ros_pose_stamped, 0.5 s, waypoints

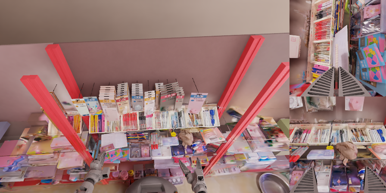R 358 -255 326, 94 1 -35, 2 -100 0, 118. L 443 346 326, 89 -13 -43, -43 -4 -90, 7. Camera -50 49 1421, 69 -2 -72, -5 -100 -2
right_pose: {position: {x: 0.3582, y: -0.2554, z: 0.3263}, orientation: {x: -0.822, y: -0.007, z: -0.569, w: 0.004}}
right_gripper: {position: 0.1184}
left_pose: {position: {x: 0.4429, y: 0.3463, z: 0.3260}, orientation: {x: -0.584, y: 0.610, z: -0.424, w: 0.328}}
left_gripper: {position: 0.0073}

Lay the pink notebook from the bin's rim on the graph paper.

left_pose: {position: {x: 0.5016, y: 0.3692, z: 0.3200}, orientation: {x: -0.559, y: 0.629, z: -0.465, w: 0.275}}
left_gripper: {position: 0.0000}
